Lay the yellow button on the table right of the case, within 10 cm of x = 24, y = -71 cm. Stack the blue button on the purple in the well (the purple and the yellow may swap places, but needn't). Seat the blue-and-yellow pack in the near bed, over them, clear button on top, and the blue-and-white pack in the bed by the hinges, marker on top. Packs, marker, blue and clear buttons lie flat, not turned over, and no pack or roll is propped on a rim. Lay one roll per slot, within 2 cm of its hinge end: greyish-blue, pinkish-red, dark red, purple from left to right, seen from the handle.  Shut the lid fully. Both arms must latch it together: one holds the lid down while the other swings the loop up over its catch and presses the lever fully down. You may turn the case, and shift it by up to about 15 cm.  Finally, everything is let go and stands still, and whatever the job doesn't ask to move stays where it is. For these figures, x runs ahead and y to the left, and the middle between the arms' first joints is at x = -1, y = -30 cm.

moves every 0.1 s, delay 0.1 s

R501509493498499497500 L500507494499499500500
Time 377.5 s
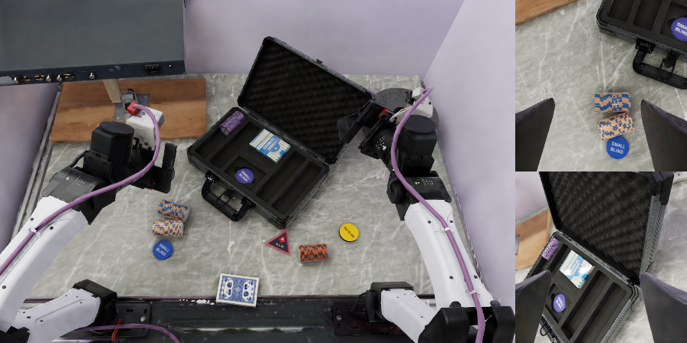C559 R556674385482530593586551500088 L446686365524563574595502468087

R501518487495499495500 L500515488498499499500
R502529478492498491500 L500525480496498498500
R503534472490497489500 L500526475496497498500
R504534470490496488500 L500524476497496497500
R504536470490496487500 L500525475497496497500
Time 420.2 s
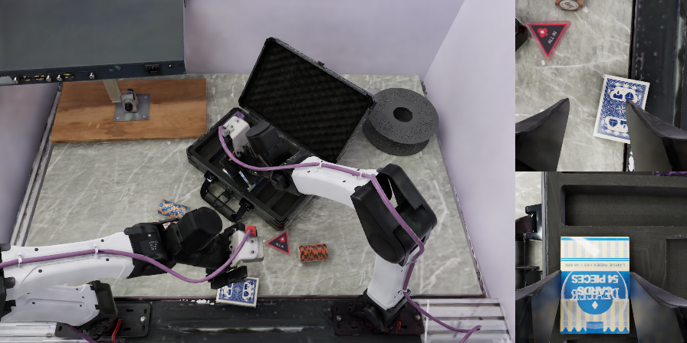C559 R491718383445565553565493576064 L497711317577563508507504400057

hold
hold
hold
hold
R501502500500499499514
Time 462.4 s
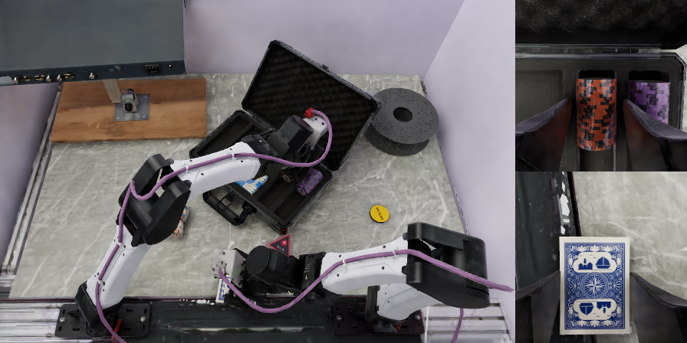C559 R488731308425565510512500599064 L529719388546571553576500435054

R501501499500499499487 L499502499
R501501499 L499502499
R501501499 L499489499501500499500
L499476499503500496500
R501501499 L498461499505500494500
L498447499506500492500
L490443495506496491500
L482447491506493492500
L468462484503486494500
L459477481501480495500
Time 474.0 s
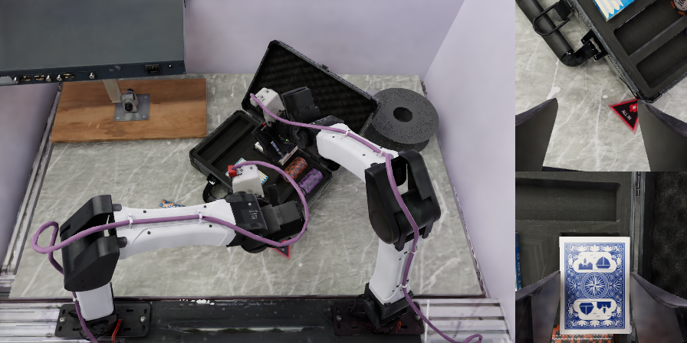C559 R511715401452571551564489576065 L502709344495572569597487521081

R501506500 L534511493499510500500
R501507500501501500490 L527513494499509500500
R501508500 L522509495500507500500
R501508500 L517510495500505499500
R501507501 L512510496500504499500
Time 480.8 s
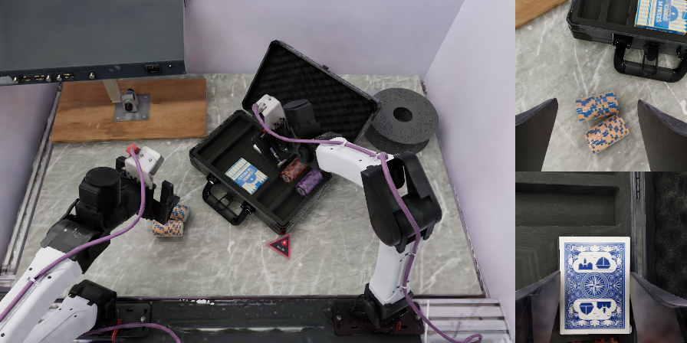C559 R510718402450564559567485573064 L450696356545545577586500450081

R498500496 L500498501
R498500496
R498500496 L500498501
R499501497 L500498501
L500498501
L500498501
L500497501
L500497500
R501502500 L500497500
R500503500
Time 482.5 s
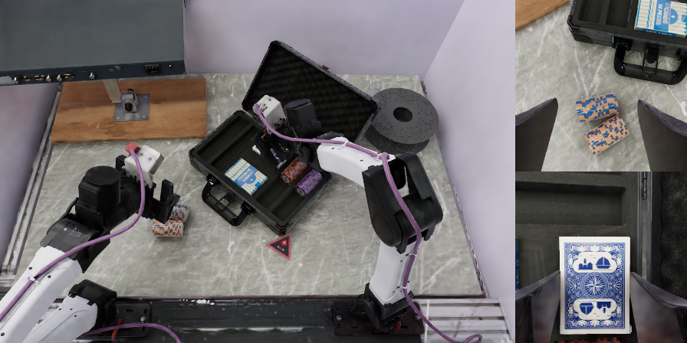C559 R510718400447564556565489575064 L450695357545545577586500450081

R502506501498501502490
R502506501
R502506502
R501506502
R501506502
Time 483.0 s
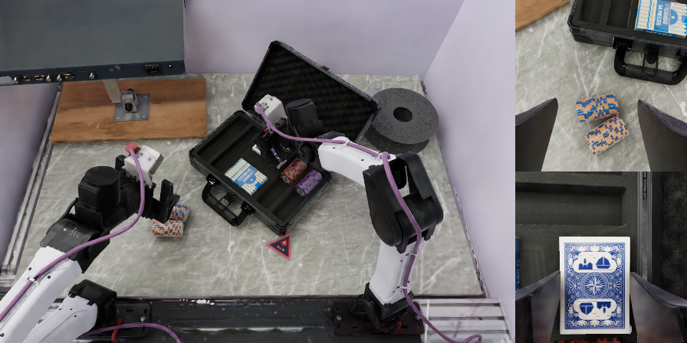C559 R510718400446564555565491575064 L450695357545544577586500450081

R501506502
R501506501
R501505501
R501503501
R501503501
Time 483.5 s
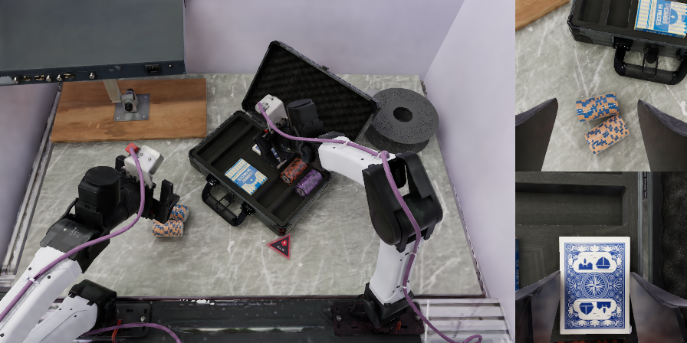C559 R510719400445564555566492575064 L450695357545545577586500450081

R501503501
R501503501
R502503501
R502503501
R502503501
R502503501
R502503501
R502503500
R502503500500500498514
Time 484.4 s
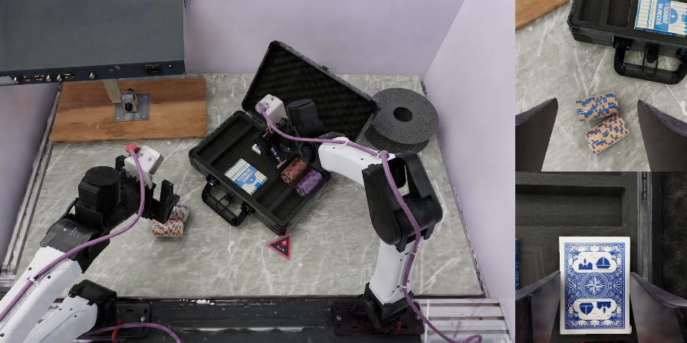C559 R510719400445563555566492575064 L450696356545545577586500450081

R502503500500501498513
R502503500500501498512
R503503499
R504503500499501497500
R505503500499501497500
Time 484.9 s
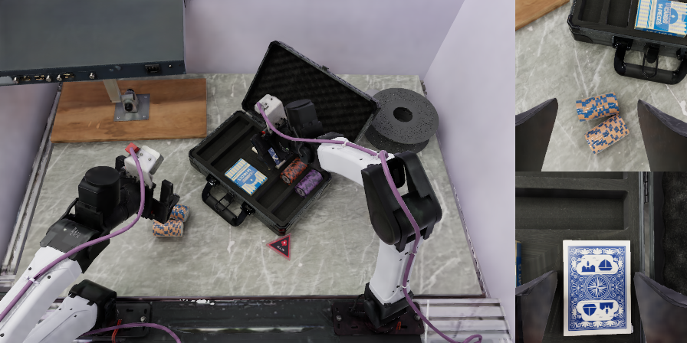C559 R509719401445563555566493575076 L450696357545545577586500450081

R504503500
R504503500 L505502499500498500500
R504503499 L509503498499497500500
R506496501500500498500 L514504497498496499500
R507489503 L514505498497495498500
R507475504504500500500 L516506499496492498500
R506461504508500502500 L520505500496491498500
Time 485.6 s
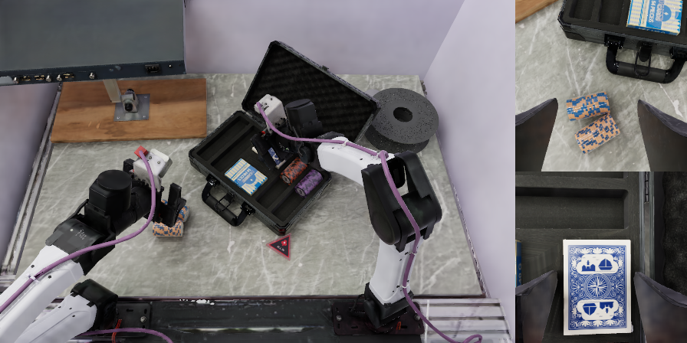C559 R509719400445564554566493575076 L454697355544547577587500450081

R509451500512502505500 L525504499496490497500
R510440497515503507500 L527503499496488497500
R516437491516505509500 L527503500496486496500
R519436488517507511500 L528502501497485496500
R515444492515506511500 L519501503498486496500
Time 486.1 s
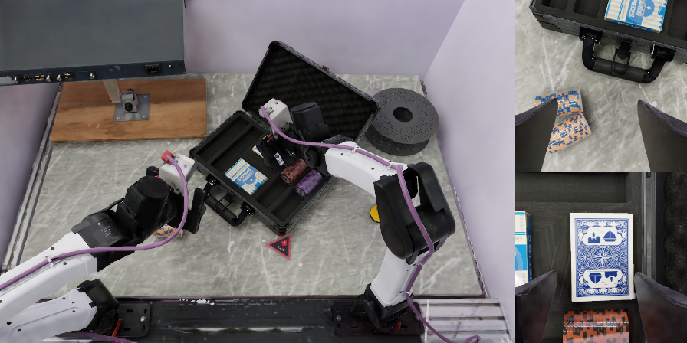C559 R514715393448565555567491574077 L466700351539554575589497455081

R517449490514508512500 L518501502498486496500
R519451491513509512500 L520501501498486496500
R520455491513509512500 L521502499498488496500
R521450490514510512500 L523507497496488498500
R522450488514510512500 L522509496495486498500
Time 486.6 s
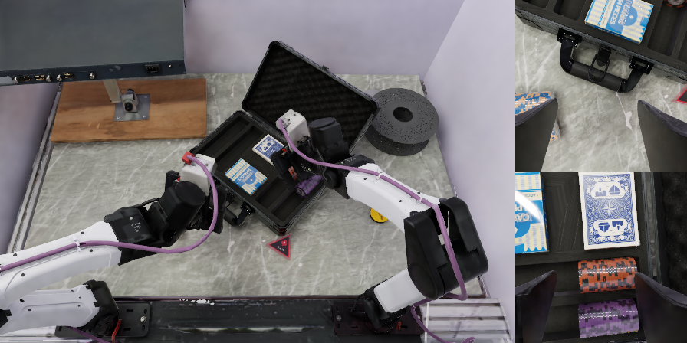C559 R522710382450563560572491569077 L476701350533555577593493465081

R519455489513510511500 L520508497496488499500
R522457487512510511500 L522510495495487499500
R523458485512510511500 L521512494494486500500
R520462489511509511500 L518510494495488500500
R521462486511510511500 L520512493495488501500
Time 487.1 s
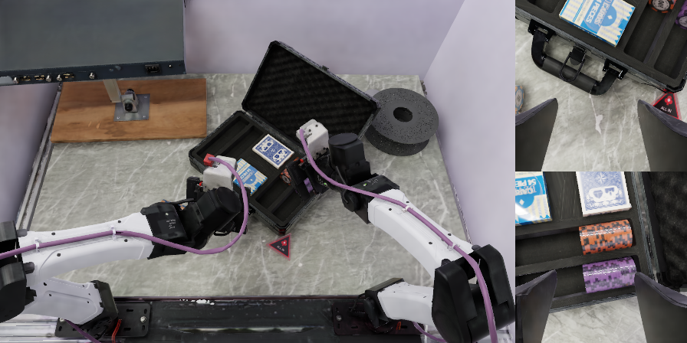C559 R531705372454559566578492562077 L488703349526560576596489476081

R521462484511510511500 L520514492494487501500
R518467488511509510500 L516512494495488502500
R520466485511509509500 L519514492495488502500
R522466484510509509500 L518515491494487503500
R518470489509508509500 L513512493496489503500
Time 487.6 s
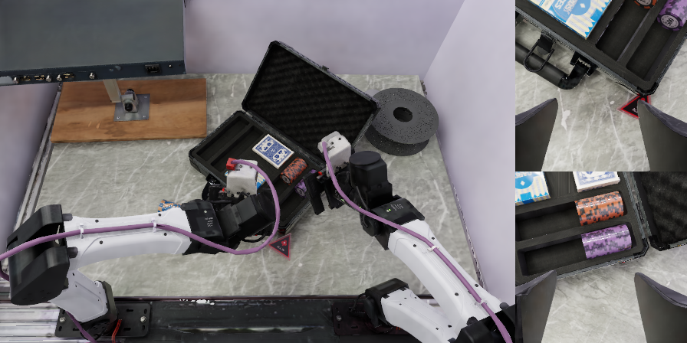C559 R539700362457556571583494555077 L499705346520565574598485487081

R520469486510509509500 L515514492495489503500
R519471483509508509500 L512515491495488504500
R515474487509507508500 L509512494497490504500
R516472487509507508500 L511514493496491504500
R513473488509506508500 L506515492496491505500
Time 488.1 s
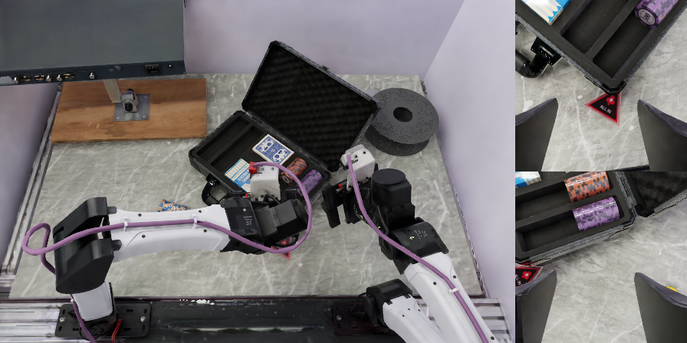C559 R547697353462553576588496547077 L510708344514569571598483497081

R511476492508505507500 L505511495497492505500
R509474492510504508500 L503516494498493505500
R506473494510503508500 L498519493498494506500
R505473496510503508500 L497519495498495506500
R500473500511501507500 L496519496499496506500
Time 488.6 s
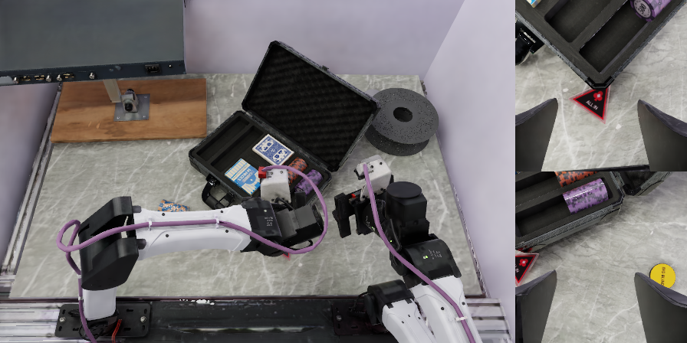C559 R553696347467554578592497540077 L516711343510572569598482505081

R496472504512500507500 L494517497500497505500
R494471507513499507500 L492517497500498505500
R494470509513499507500 L493517497501499505500
R494470509513499507500 L493519497501499505500
R494470510513499507500 L493522497501499505500
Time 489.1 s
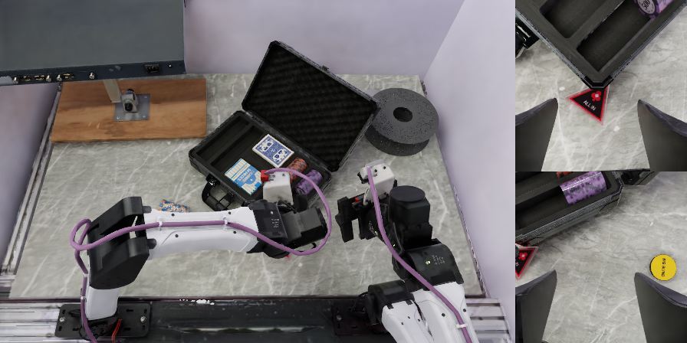C559 R554697345468555577592498539077 L517713342508573568598483507081

R495471510513500506500 L492520497501499505500
R496473511512500505500 L490519498501499506500
R497477510510500503500 L489517498501499506500
R498481509508500502500 L489516497501499506500
R499486506506500501500 L489516498501499506500
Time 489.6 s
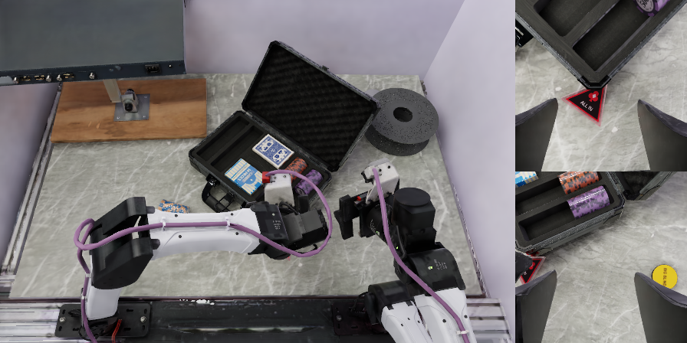C559 R553693346465548581592500540077 L518714342508573568598482507081

R500490504504500501500 L489516497501499506500
R501496502 L490514498501499506500
L493509499501499504500
L496502501
R499502499 L496499501
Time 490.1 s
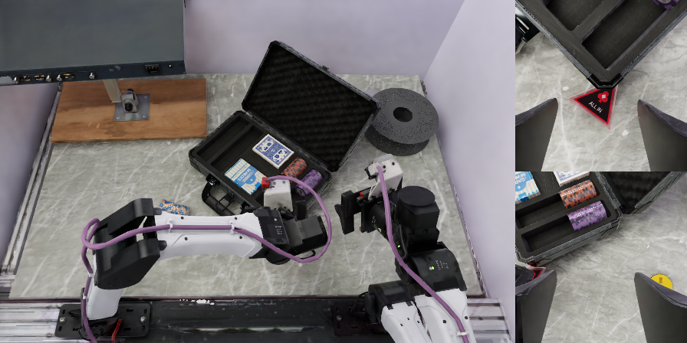C559 R553689348465543583592500539077 L516719341505573568599486508081

L497499501
L497499500
L498499500
hold
L499499500
L499499500
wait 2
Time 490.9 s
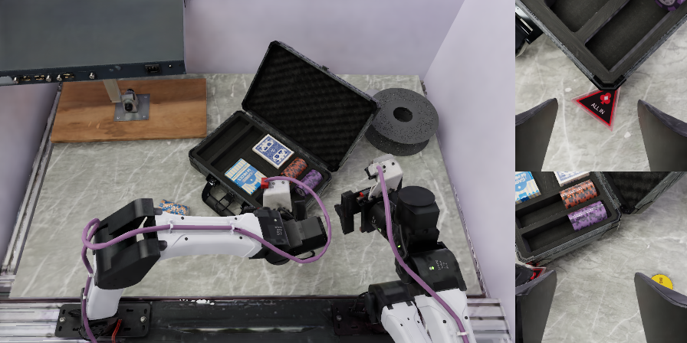C559 R553689348465543583592500539077 L515719342504572569599487508081

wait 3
L501504499499503501500
L502511498499506503500
L504520496499511505500
L508526495499514506500
L510523496499512504500
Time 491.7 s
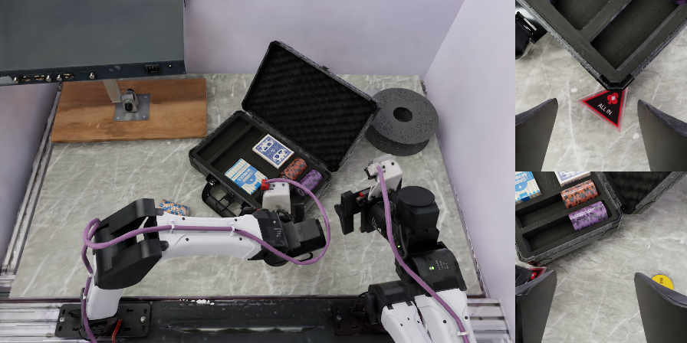C559 R552689348464543583592500540077 L513721341503573569600492505081

L513522495498511503500
L513522495498509503500
L512520494497508502500
L510520494497507502500
L509519493497505502500
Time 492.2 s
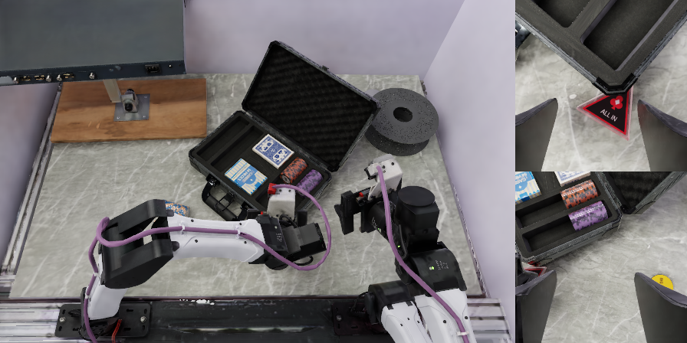C559 R552689348464543583592500540077 L514727342504572569600497497081

L509518493497505502500
L508518493496504502500
L509517494496504501500
L509515495496503501500
L510514495497503500500
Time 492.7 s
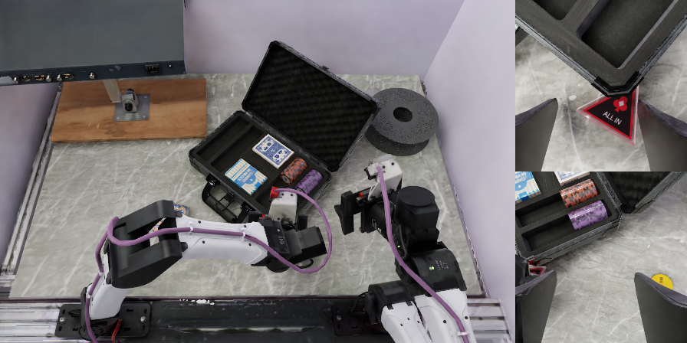C559 R553689348465544583592500539077 L514731341503573568600500495081

L509513495497503500500
L509513494497503501500
L508513494496503501500
L508513494496503501500
L507513494496503501500
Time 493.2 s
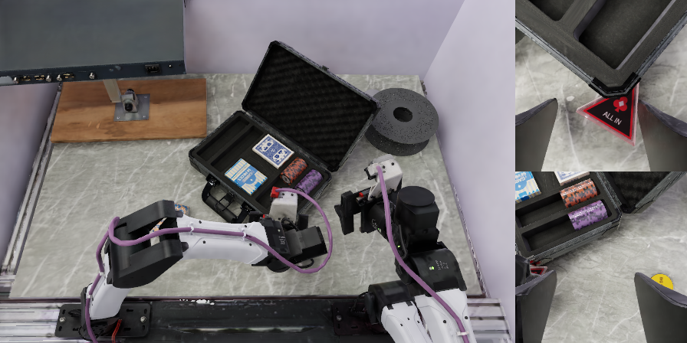C559 R553689348465544583592500539077 L515731341503573568600500495081

L506513494496503501500
L504513493496503501500
L503513493496503502500
L502511493497503502500
L502503496
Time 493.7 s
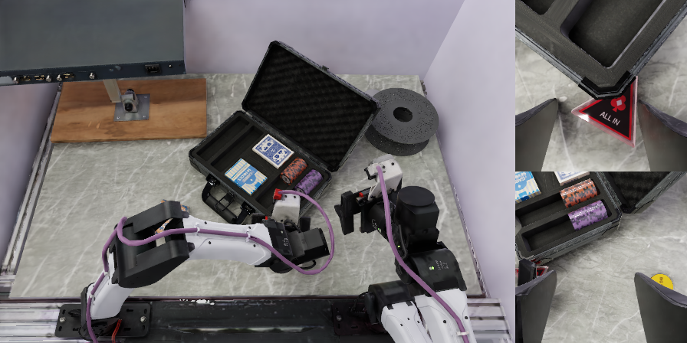C559 R553689348465544583592500539077 L516733341504574567600500494081

L501503496
L501503497
L500503497
L500503497
L499503497
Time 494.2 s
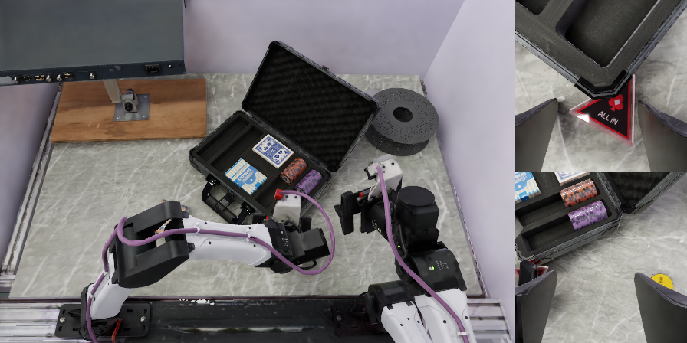C559 R553689348465544583592500539077 L517733341504574567600500493081

L499503498
L499503498
L498503498
L498503498
L498503498
L498503498
L498503498
L498502498499500501466
L498503498499500501466
L498503499499500501475
L496503500499499501487
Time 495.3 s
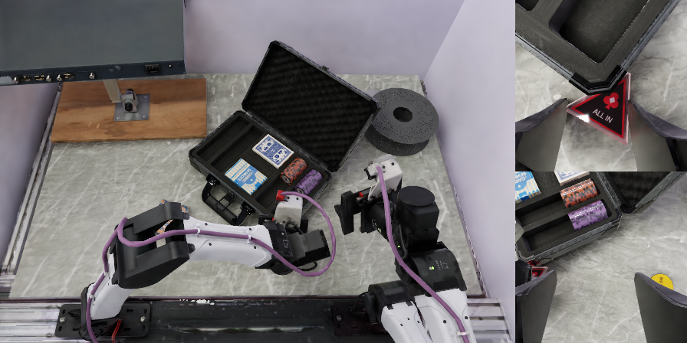C559 R553689348465544583592500539077 L517733340506574567600500492061

L496502500499499501487
L496502501499499501487
L496502500
L496502500
L496492500499499498490
L496481500500499496490
L496463500501499492490
L497446501502499489490
L499430503504499485490
L503415509508498481490
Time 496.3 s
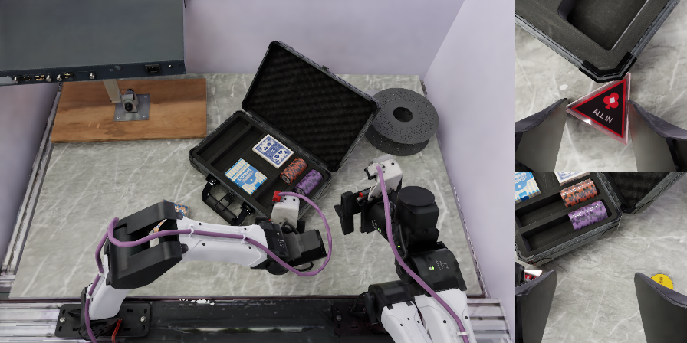C559 R553689348465544583592500539077 L515731337507577563600499490061

L505424511509497483490
L503433519509497486490
L501442525509498489490
L501447539509501491490
L501444553509503492490
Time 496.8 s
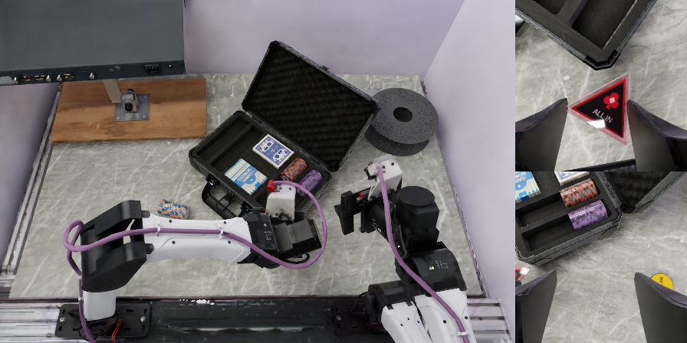C559 R553689347465544583592500539077 L515719337515576563599490488061

L504445548510502490490
L509446542510502489490
L513446542511504489490
L515444550511506490490
L514445548512503489490
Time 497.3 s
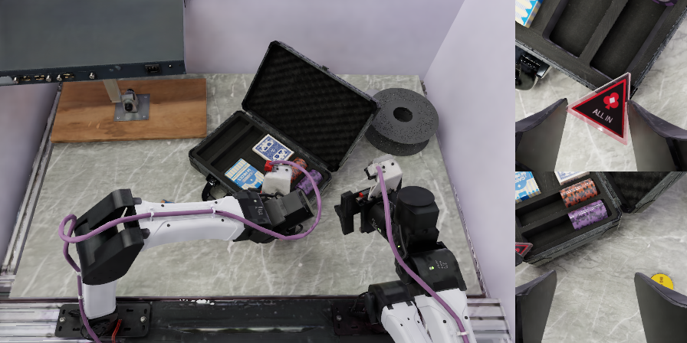C559 R553689347465544583592500539077 L512717348516578561598494483061

L511447555512503490490
L511455543511503492490
L511460549511505493490
L511462556511505494490
L508464566512505494490
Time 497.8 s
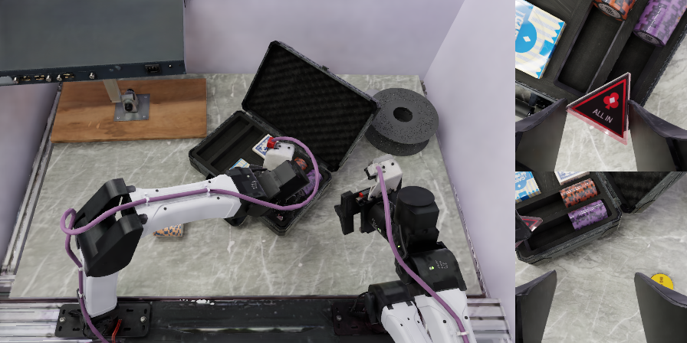C559 R553689347465544583592500539077 L512713359520578559597493476061

L508462558512504493490
L509463557513505494490
L510464557513506494490
L511466564513507494490
L509466557513505494490
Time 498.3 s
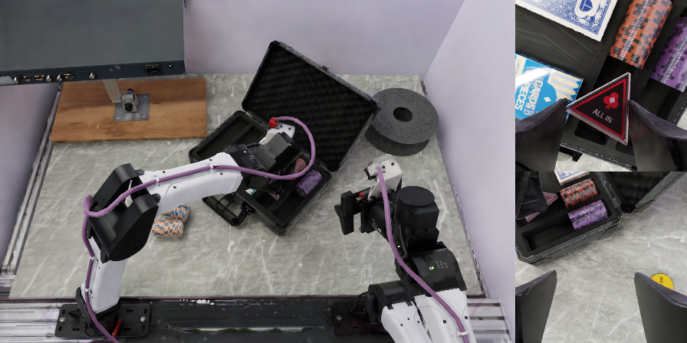C559 R553689347465544583592500539077 L512716374523579557595496468061

L505466558513504494490
L505465556514504494490
L505467561515502494490
L504468564516499493490
L502469562516497493490
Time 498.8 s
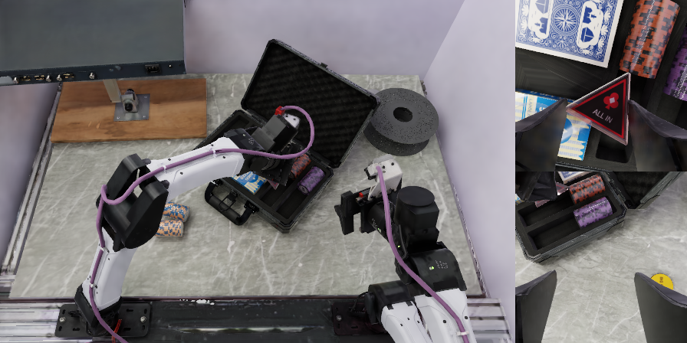C559 R553689347465544583592500539077 L513718382528581551589497455061

L500469558516496493490
L499471555516495494490
L498471553515494494490
L498472552515493494490
L497471547514494495490
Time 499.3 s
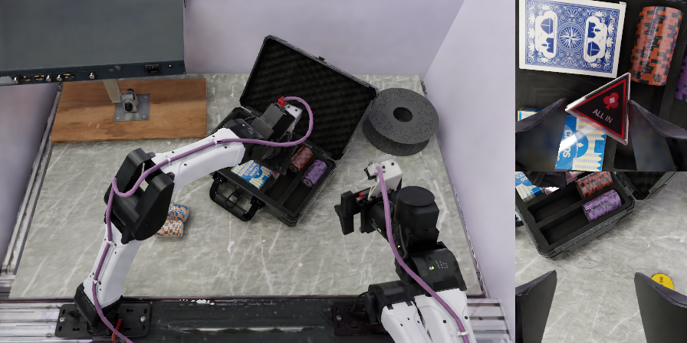C559 R553689347465544583592500539077 L514718390531580551587497451061

L496472546515493495490
L495472548515493495490
L494472547515492495490
L494471547515491495490
L493471546516490495490
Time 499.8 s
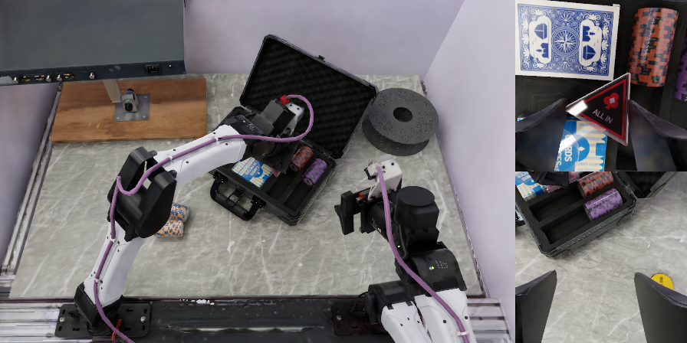C559 R553689347465544583592500539077 L515718391533581548585496448061

L492471545516490495490
L492471545516490495490
L492471545516490495490
L493471544516490495490
L493472543516490496490
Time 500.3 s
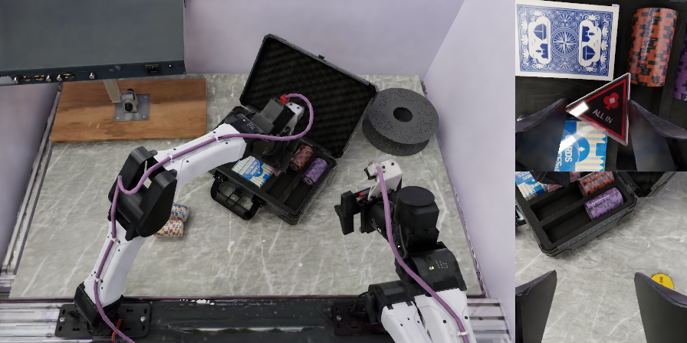C559 R553689347465544583592500539077 L515718391534581548585495448061

L492472543516490496490
L492472542516490496490
L492471542516490496490
L492472542516490496490
L492472541516490496490
L492472542516490496490
L492472542516490496490
L492472542516490496490
L492472541516490496490
L492471541516490496490
L500500500500500500490
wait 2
